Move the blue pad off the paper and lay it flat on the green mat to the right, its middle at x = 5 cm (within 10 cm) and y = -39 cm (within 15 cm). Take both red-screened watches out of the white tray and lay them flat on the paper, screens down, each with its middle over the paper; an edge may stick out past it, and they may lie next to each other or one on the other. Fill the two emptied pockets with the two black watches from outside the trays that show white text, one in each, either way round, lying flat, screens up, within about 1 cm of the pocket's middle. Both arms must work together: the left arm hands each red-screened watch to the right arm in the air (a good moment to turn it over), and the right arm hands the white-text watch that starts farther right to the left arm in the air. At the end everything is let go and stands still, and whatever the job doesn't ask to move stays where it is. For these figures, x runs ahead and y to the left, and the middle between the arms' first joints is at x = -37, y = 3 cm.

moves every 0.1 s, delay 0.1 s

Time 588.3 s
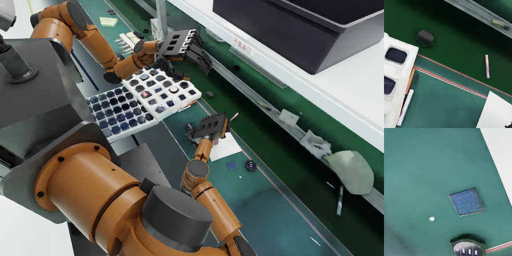C553 R529692377535592482430513430050e534659259 L503628422546588488589455510076e390667473

R510498494497497489500e503497497
R507499496498498492500e502498498
R503499498499499496500e501499499
Re500500500
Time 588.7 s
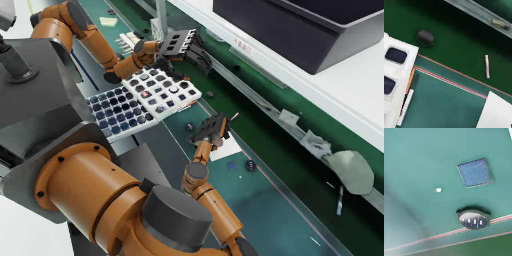C553 R533691375549585480435521427050e536658258 L503628422546588488589455510076e390667473

hold
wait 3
R500507500
R500513500
R500509500
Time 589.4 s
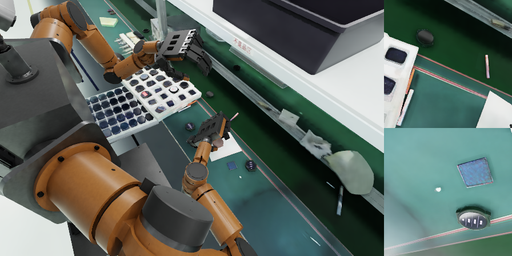C553 R533693375550584480435521427050e535659258 L503628422546588488589455510076e390667473

R500507500
R500510500
R501510499
R501508499
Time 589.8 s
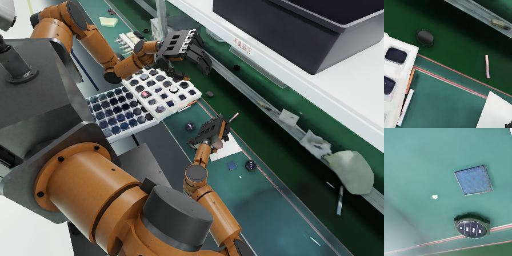C553 R533697375550584480435521427050e534660257 L503628422546588488589455510076e390667473

R500505500e493505497
R500504500e493505498
R500503500
hold
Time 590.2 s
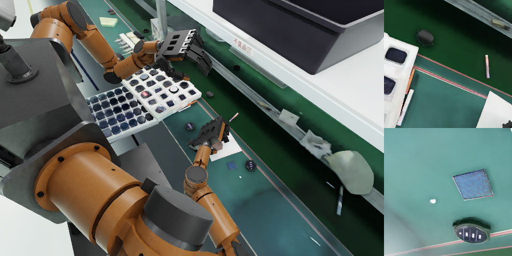C553 R533699374550584480435521427050e532661256 L503628422546588488589455510076e390667473

R500500500500500500511
R499500499500500500511
R499499499500500500512
R499499499500500500509
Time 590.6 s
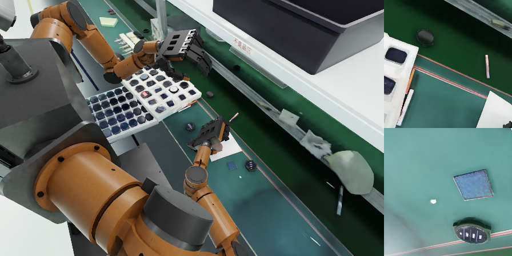C553 R533699374550584480435521427064e532661256 L503628422546588488589455510076e390667473

R499496499500500500509
R499493499500500500507
R499489500
R500487500
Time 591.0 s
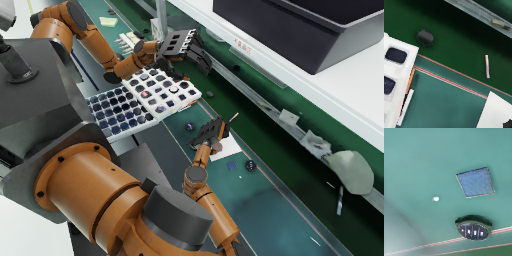C553 R533696374550584480435521427077e532661256 L503628422546588488589455510076e390667473

R500493500
R500494500
R500491500e498502501
R499490500e499501502
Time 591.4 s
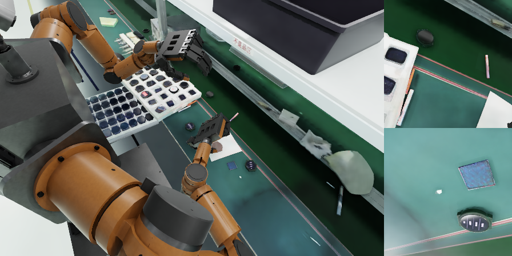C553 R533693374550584480436521427076e533660257 L503628422546588488589455510076e390667473

R499490500
R500494500
hold
hold
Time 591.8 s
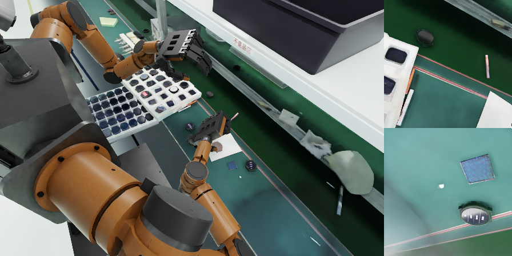C553 R533689374550584480435521427076e534660257 L503628422546588488589455510076e389668473

hold
L501504499501500501500e500500500
L503515497503499502500e498501496
L504528495505498504500e495503491
L503540492507497507500e492504488
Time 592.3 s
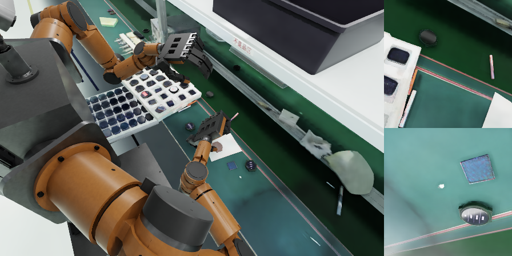C553 R533689374550584480435521427076e534660257 L504633421544590492590457510076e389668471

L502548490510496508500e490504485
L499554489512496509500e488504482
L496558488513496509500e487504480
L493559488513496509500e486503479
